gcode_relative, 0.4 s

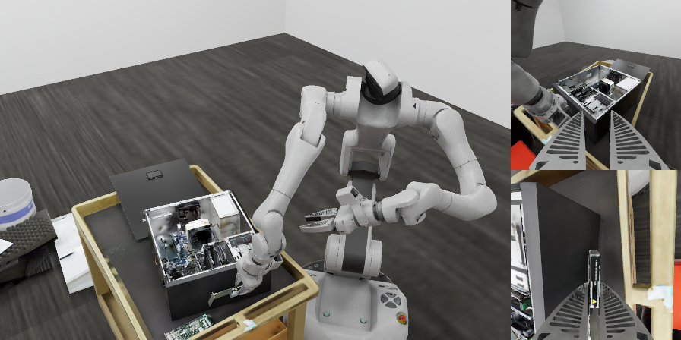R 493 -394 120, -21 -34 -92, 73 57 -38, 18. L 394 -188 374, -16 -85 -49, -98 19 0, 43. Base. Head -53 44. Camera 1517 -111 1347, -81 -18 -56, -22 98 0

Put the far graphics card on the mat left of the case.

T1 G91 G1 X-1.5 Y-1.2 Z-21.4 A-0.1 B0.1 C0.1 S0.0
T2 G91 G1 X0.0 Y0.0 Z0.0 A0.0 B0.0 C0.0 S44.8
